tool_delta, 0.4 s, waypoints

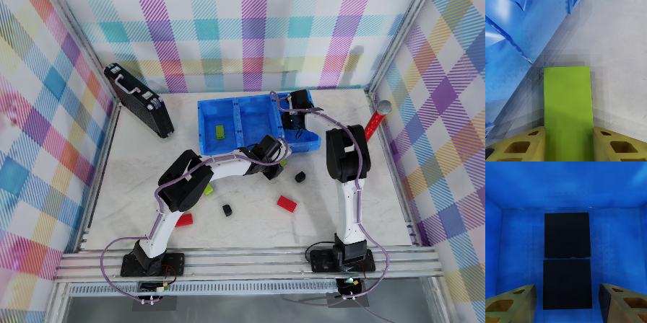R 188 926 712, -7 82 57, 99 0 12, 44. L 107 941 510, 44 82 36, 63 0 -78, 31. Camera 957, -1 87 49, 100 2 0

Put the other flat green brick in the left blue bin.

R540497384504510495499 L510515458500505500469
